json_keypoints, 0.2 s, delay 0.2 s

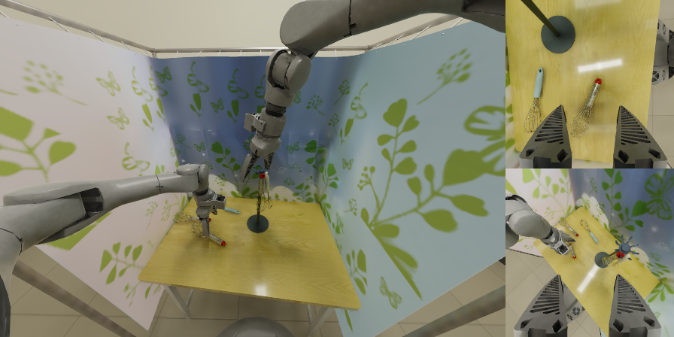R 515 11 487, 22 20 -96, 67 -74 0, 119. L 544 236 151, 9 -1 -100, -99 8 -9, 119. Base. Camera 49 23 775, 87 0 -50, 0 -100 0
{"right": {"points": [489.2, -13.0, 601.4, 468.9, 62.2, 486.7, 561.7, -41.1, 486.6]}, "left": {"points": [534.1, 236.4, 270.8, 475.5, 241.6, 145.3, 613.2, 229.8, 157.1]}, "base": [0.0, 0.0, 0.000]}

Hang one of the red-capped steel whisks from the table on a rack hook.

{"right": {"points": [489.3, -13.1, 601.3, 469.0, 62.1, 486.7, 561.8, -41.1, 486.5]}, "left": {"points": [534.2, 236.4, 270.9, 475.4, 241.6, 145.3, 613.7, 229.7, 157.3]}, "base": [19.1, -5.9, -0.001]}
